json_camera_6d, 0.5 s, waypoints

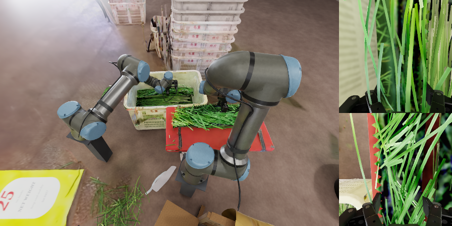R 361 -29 1137, -1 62 79, 4 79 -62, 75. L -21 -215 1607, -2 32 95, 5 95 -32, 74. Camera 1305, 0 -62 -79
{"right": {"position": [0.361, -0.029, 1.137], "rotation": [0.999, -0.025, 0.037, 0.043, 0.787, -0.616], "gripper": 0.075}, "left": {"position": [-0.021, -0.215, 1.607], "rotation": [0.999, -0.037, 0.039, 0.048, 0.946, -0.320], "gripper": 0.074}}

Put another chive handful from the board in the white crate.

{"right": {"position": [0.361, -0.034, 1.130], "rotation": [0.999, -0.025, 0.037, 0.043, 0.786, -0.617], "gripper": 0.075}, "left": {"position": [-0.021, -0.216, 1.607], "rotation": [0.998, -0.033, 0.045, 0.045, 0.947, -0.319], "gripper": 0.088}}
